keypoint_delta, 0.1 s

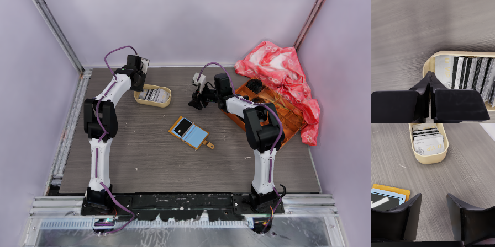R 16 884 628, -85 39 36, 39 -2 92, 50. L -257 916 721, -2 82 57, 96 18 -22, 0. Camera 966, -1 87 49, 100 2 0

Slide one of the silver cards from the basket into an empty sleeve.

R468513533498500467486504480 L502507501497495507489492508
